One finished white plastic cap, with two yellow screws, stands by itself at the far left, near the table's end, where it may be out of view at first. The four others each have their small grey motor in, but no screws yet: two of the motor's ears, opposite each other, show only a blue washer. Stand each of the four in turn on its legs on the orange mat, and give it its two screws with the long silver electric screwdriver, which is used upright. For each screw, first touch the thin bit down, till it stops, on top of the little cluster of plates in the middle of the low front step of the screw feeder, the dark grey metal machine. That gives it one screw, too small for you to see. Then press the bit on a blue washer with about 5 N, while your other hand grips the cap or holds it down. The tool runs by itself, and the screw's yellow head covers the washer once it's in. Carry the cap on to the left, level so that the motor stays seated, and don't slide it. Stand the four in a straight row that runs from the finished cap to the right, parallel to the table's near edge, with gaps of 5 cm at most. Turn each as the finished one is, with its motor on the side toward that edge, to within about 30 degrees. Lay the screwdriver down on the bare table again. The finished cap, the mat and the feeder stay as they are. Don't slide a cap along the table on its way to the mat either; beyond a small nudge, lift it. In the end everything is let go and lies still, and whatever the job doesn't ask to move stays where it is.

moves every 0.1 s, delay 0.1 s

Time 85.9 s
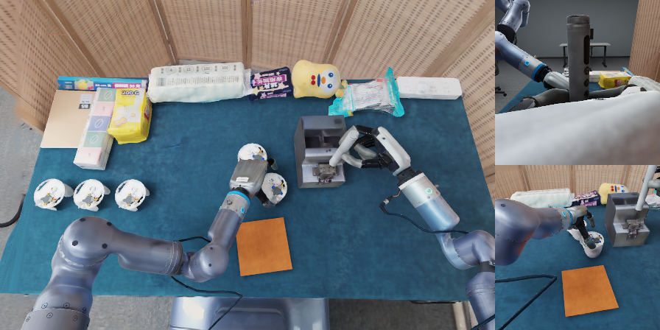C570 R555649314400497502502502600019e600625209 L516688304564577493512500599094e439611258

L499508499
L500507499
L500507499
L500507500
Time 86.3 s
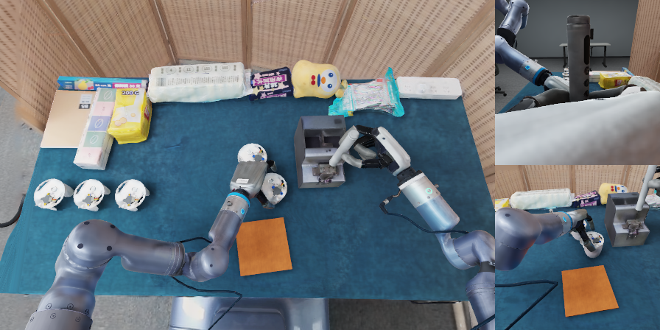C570 R555649314400497502502502600019e600625209 L516690304564577493512500599094e439612257

L499507499
L499505499
L500503499
hold
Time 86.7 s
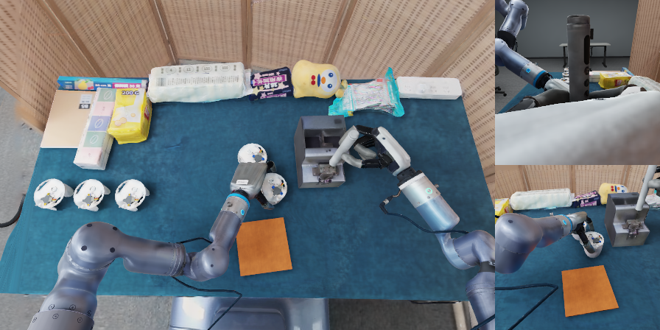C570 R555649314400497502502502600019e600625209 L516692304564577493512500599094e439613256

hold
hold
hold
L500501500500499500463
L500501500500499500463
